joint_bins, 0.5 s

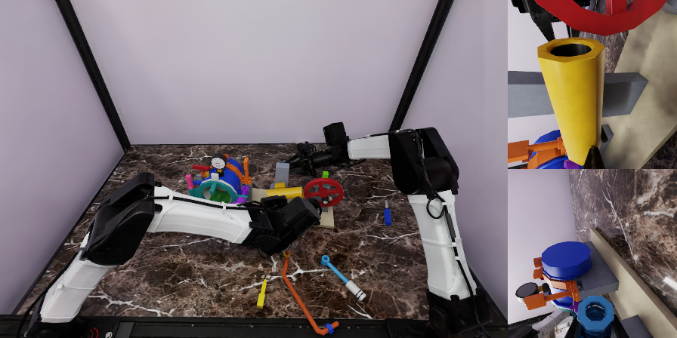R joints 19 135 98 -12 -66 47, 477 -113 94, 3 95 -30, -6 -30 -95, 22. L joints -72 133 99 -14 -62 34, 310 -66 101, 93 -2 -37, -37 -20 -91, 0. Camera -173 -25 634, 76 3 -65, 2 -100 -2

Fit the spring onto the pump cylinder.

128 127 126 131 128 130 0 128 128 128 128 128 128 0
